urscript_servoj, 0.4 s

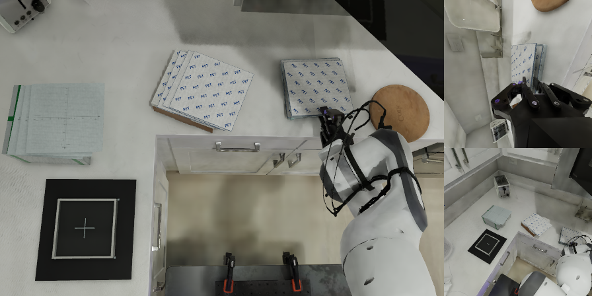R joints -18 6 2 -132 129 157 126, 617 -158 65, 86 7 -50, -50 -5 -86, 22. Camera 299 193 990, 23 -7 -97, -2 -100 6
servoj([-0.3167, 0.1037, 0.0350, -2.2971, 2.2459, 2.7422, 2.1930])
rq_move(190)

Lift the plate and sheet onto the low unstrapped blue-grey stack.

servoj([-0.2953, 0.1601, 0.0870, -2.2114, 1.9181, 2.9385, 2.5737])
rq_move(189)
